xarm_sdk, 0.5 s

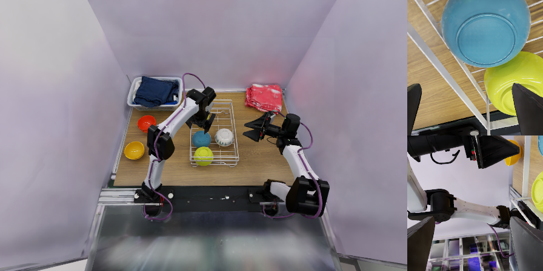R 266 -171 262, 46 88 -11, -6 -10 -99, 70. L 326 66 166, 15 -4 -99, -41 -91 -2, 84. Camera -165 49 952, 49 -1 -87, -1 -100 1
right.set_servo_cartesian([265.9, -170.5, 262.0, -96.6, 0.2, -27.3])
right.set_gripper_position(697)
left.set_servo_cartesian([326.0, 65.6, 166.3, -178.6, -9.1, -24.2])
left.set_gripper_position(836)

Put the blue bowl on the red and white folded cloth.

left.set_servo_cartesian([323.1, 47.6, 138.3, -179.9, -5.2, -24.9])
left.set_gripper_position(838)
